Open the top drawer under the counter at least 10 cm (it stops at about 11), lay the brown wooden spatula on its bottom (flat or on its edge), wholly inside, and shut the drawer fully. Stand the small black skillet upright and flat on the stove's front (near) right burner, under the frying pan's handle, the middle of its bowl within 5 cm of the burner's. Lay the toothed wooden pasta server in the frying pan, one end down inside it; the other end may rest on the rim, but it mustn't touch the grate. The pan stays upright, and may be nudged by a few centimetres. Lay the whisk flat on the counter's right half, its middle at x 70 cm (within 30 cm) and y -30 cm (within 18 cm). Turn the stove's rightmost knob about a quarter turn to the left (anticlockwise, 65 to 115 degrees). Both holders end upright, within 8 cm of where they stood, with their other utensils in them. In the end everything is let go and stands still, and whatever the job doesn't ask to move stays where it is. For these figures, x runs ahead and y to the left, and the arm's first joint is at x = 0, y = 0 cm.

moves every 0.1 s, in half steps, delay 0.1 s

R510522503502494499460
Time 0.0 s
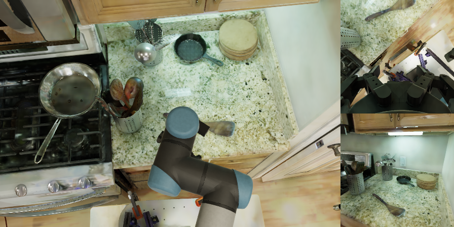C568 R505734303499600498582500442085

R519544506504486499460
R536582509509474499460
R545604512513466498460
R551620513514462495460
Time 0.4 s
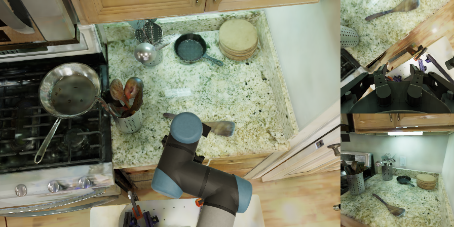C568 R509744304500600502587501451050

R551620513514462495460
R550620511512462496469
R550622511513462498483
R548622512512462499495
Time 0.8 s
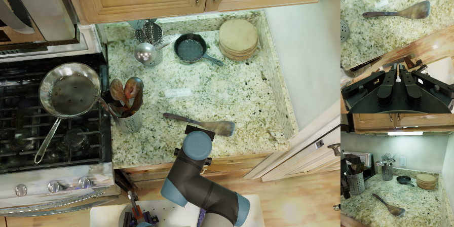C568 R518765307501599512597502474003

R548622512513462498500
R548624512513462498500
R547624511513464498500
R537620508513472498499
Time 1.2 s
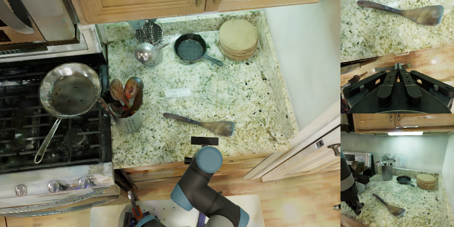C568 R529789311499598522600501501001

R529614506516478498499
R517608503518488502499
R510606503520494503499
R501590504518500504499
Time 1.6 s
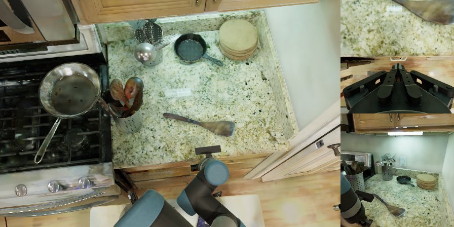C568 R533807312497595531599499511001

R499578508518500504499
R497562512517500503499
R493560515517500503499
R494538509510500503499
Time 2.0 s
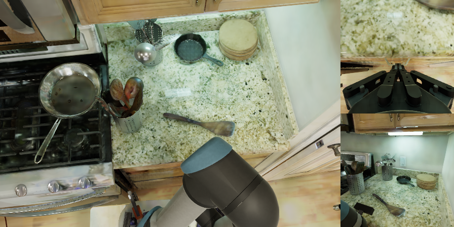C568 R534820315496590542599499511001

R496518501
hold
hold
hold
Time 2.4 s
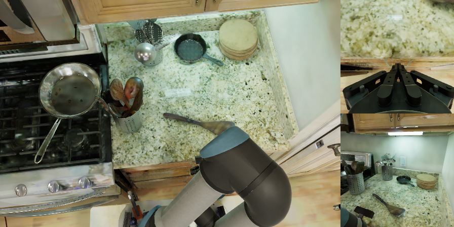C568 R533823315495589545599500511001

hold
R498510504503500500499
R497518510
R496530515506500501499
R496534518
R496534515506500501499
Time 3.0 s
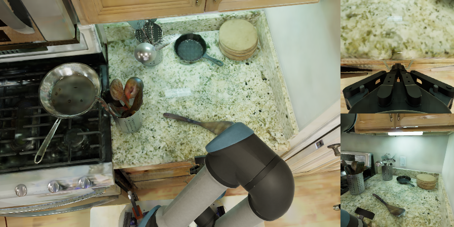C568 R533827317495588547599500511001

R498528514
R497520510
R499516508
R498512501
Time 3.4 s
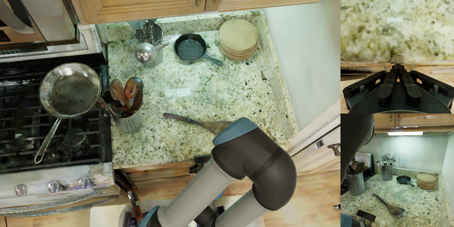C568 R533831320495587549599500511001

R499512496497500500499
R500508486493500500499
R501506477487500499499
R503506463482500498499
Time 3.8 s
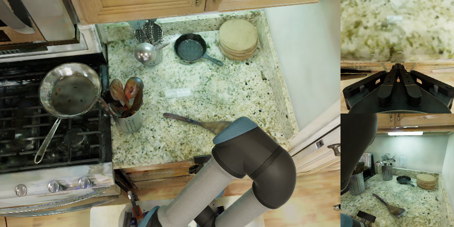C568 R533833319495588547599500511001

R505506455479500498499
R504504448476500497499
R503504446476500497499
R504504448478500496499
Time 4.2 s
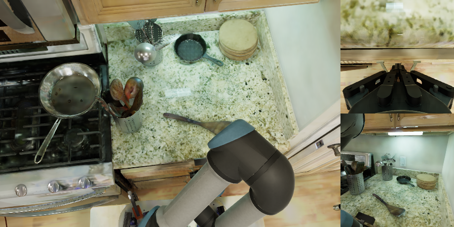C568 R534834311496593535599500511001

R503504453482500498499
R503502463487500499499
R501502474490500500499
R501494484
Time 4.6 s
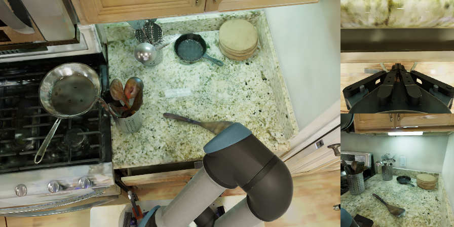C568 R534834304497597526599500511001

R500486490
R500464490
R501448487
R501432484
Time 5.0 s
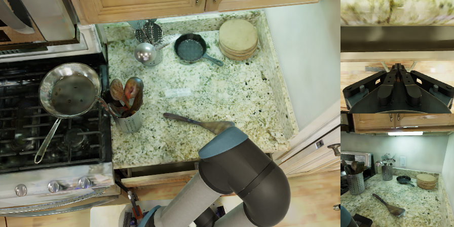C568 R534830302497597524599500511001

R501428484
R503438498503500500499
R507450513
R501472543506500501499
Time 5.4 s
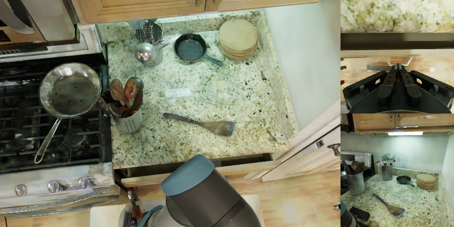C568 R535818300497597524599500511001

R495482565507500500499
R491500570507500500499
R493508562
R495524541
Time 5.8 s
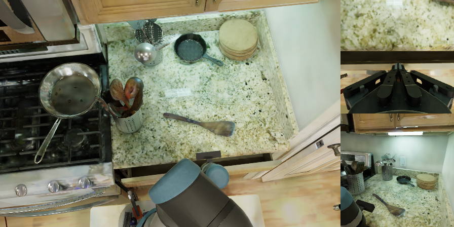C568 R534816311497596528599500511001

R494532526
R497536510
R500534503
R502522489
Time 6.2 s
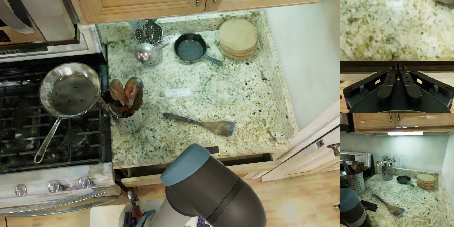C568 R534821315497596529599500511001

R500514480497500500499
R503504470493500500499
R503502466490500500499
R504500460490500500499
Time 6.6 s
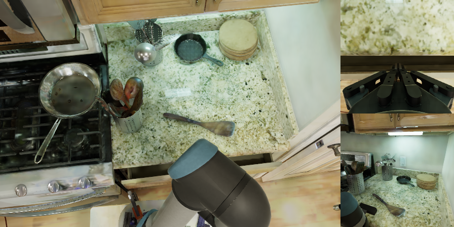C568 R534823312497596526599500511001

R504502460492500499499
R504502468494500499499
R503502476494500499499
R501500487
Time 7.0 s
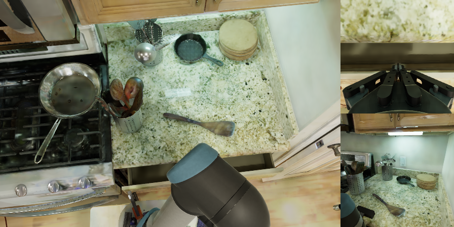C568 R535823306497597522599500511001

R500500493
hold
hold
R500488500499500498540
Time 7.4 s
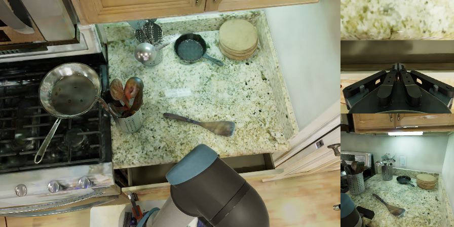C568 R535823305498598521599500511001

R500476503500500500540
R503444510500500500540
R504424516500500500540
R517398530500494500540
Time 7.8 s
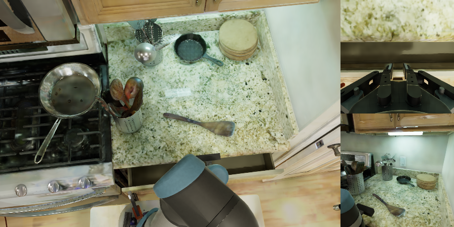C568 R535817305497598520599500511031

R524390537500488500540
R539404551503470500536
R549426558503458500525
R554454562504448502513
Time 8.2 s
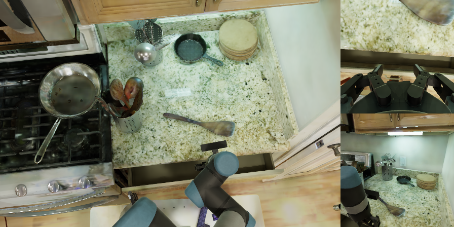C568 R540800312495598520597501523078

R553464560504448502500
R551474557504448502500
R551474557504450502500
R551476557502450503500
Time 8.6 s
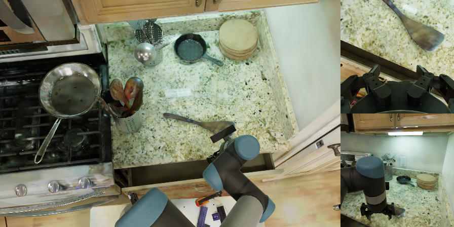C568 R549793323487597519585501553084

R551476557502450503500
R549478558501448502500
R548480559503448500500
R542490561502448503500
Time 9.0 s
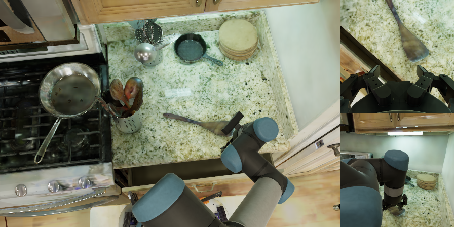C568 R559788333480597515563501577084

R535500563502450503500
R522516568502450503500
R513528569504450502500
R504524546501468502500
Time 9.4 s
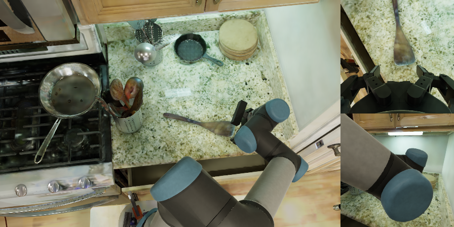C568 R565789346474596509532500595084

R501512519500486500500
hold
hold
hold
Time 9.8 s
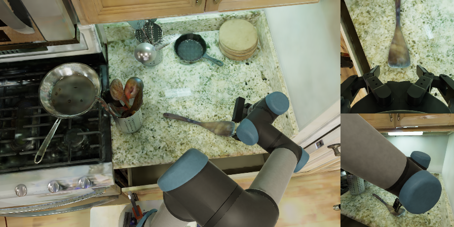C568 R565791348474596507526500596084

hold
R495512503
R492522506
R486542508
R483552507
R482556506
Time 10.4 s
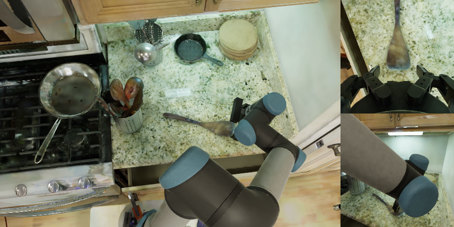C568 R564795349474596507526500597084

R484548504
R485542503
R487538502
R491526501
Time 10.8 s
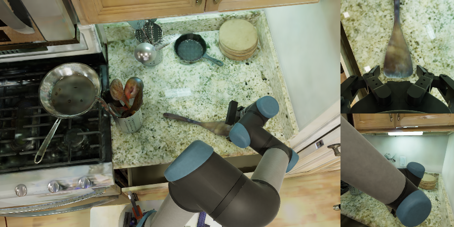C568 R561803350474596507526500597084

R496512501
R497504500
hold
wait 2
R498502501501500502460
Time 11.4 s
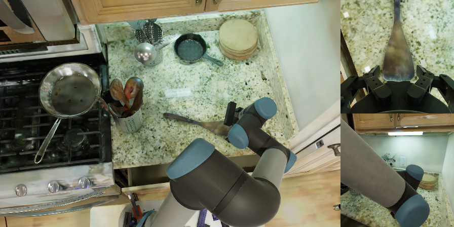C568 R560806350474596507526500597084

R498500501500500500460
R500500500500500500460
R499500498498500501460
R500500500500500500460
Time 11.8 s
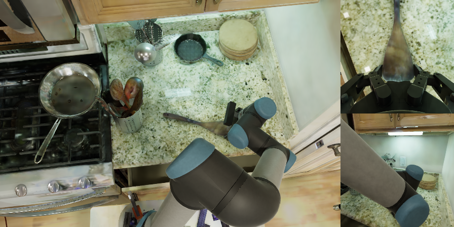C568 R560806350474596507526500597070

R500498500500500500460
R503488500
R502478499
R499458496
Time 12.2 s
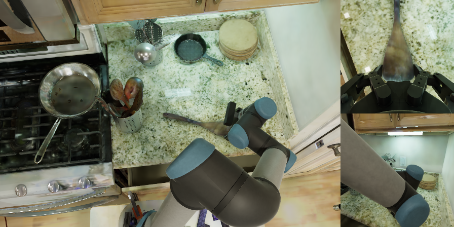C568 R560805350473596507526500597070

R499446491499504498490
R490432463497516492490
R482428434493528487490
R474424405492536481490
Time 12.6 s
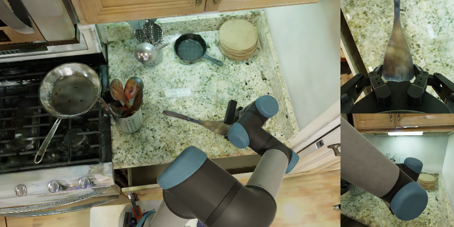C568 R559796346476597507531501595070

R472426399492540481490
R467430393490542480490
R465432392489542481490
R462436392487542482490
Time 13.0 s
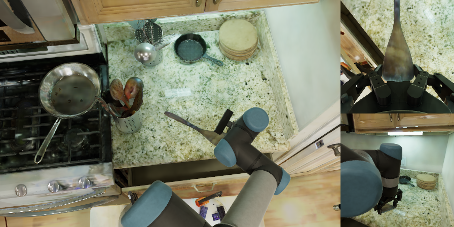C568 R553783328489599505554502584070

R459438392486542483490
R453442391484542484490
R451442390484542484490
R446446391483542487490
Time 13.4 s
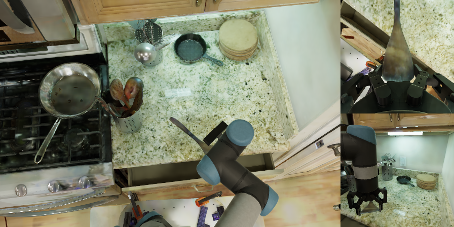C568 R545773308500600497575502566070

R445448392483542487490
R442452392482540488490
R441452390481540487490
R439456391480538490490
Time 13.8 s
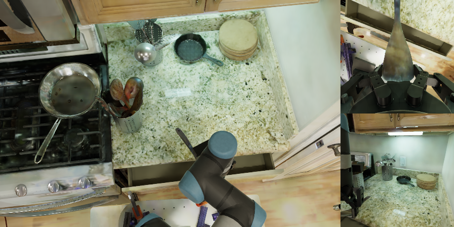C568 R534762285506598483591502542070

R440460393480536490490
R445468399483530493490
R447472402483528493490
R447478405484524494490
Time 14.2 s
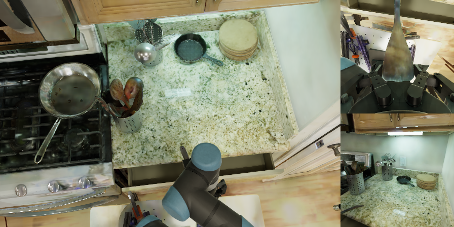C568 R525757269506596472597501524069

R446480404484524494490
R466488438490514497490
R486494473496506498490
hold
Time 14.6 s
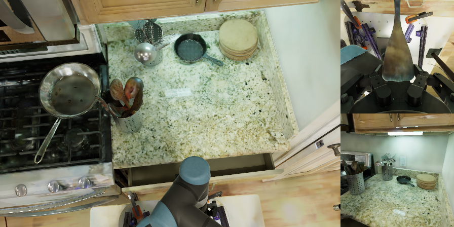C568 R517754255504593463599500511069

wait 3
R501522502497500500490
R501544504494500499490
R499582508492500499490
R498602511490500500490
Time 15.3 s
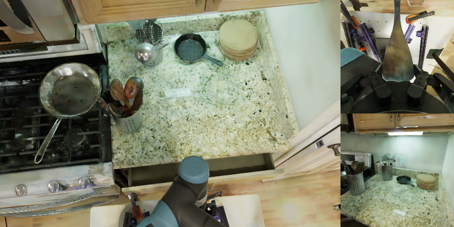C568 R517759255505592461599500512069

R496614522496500501490
R496608532501500502490
R494602543510500500490
R494600546511500502490
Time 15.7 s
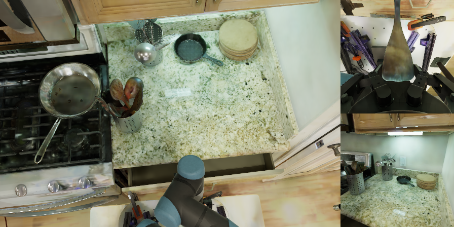C568 R516778260505591460599500512069

R492594555514500502490
R490590561514500502490
R488582573516500501490
R488576580517500503490
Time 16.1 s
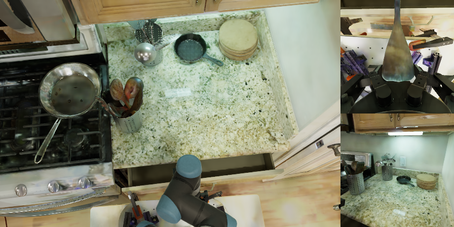C568 R515795270504595468599500512069

R489568584517500503490
R489566587517500503490
R489560584517500503490
R489558581517500503490
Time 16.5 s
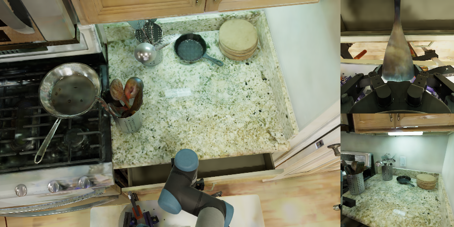C568 R513808285503598478599500511069

R490554576520500503490
R491554573520500503490
R491554566521500502490
R492558560521500502490
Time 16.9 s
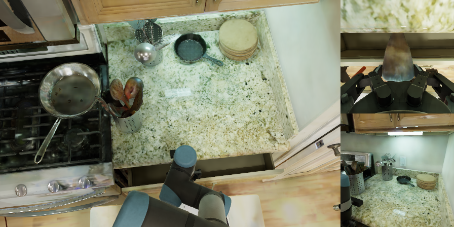C568 R512818299501600490599500511069

R493562549524500503490
R495564541525500504490
R495564528522500504490
R495562521522500504490
